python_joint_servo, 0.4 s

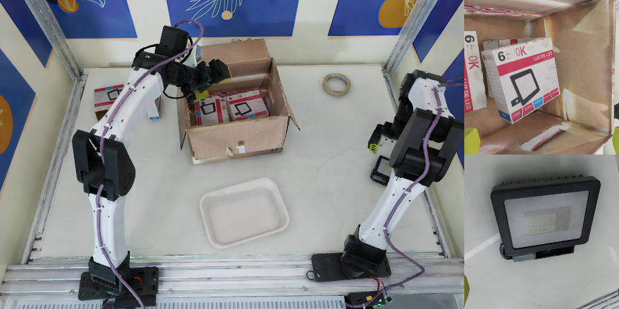R joints -27 117 95 -82 10 10, 283 -484 89, -29 -5 -96, -55 -81 21, 93. L joints -23 120 119 -50 30 -39, 465 20 234, 31 -66 -69, -1 -72 69, 80. Camera -175 18 942, 51 -3 -86, -7 -100 -1
right.servo_j([-0.466, 2.035, 1.658, -1.427, 0.176, 0.182])
right.gripper.move(0.093)
left.servo_j([-0.397, 2.098, 2.077, -0.871, 0.516, -0.675])
left.gripper.move(0.080)

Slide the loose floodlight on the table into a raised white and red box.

right.servo_j([-0.451, 2.076, 1.544, -1.281, 0.194, 0.140])
left.servo_j([-0.361, 1.780, 1.688, -0.601, 0.185, -0.544])
left.gripper.move(0.065)
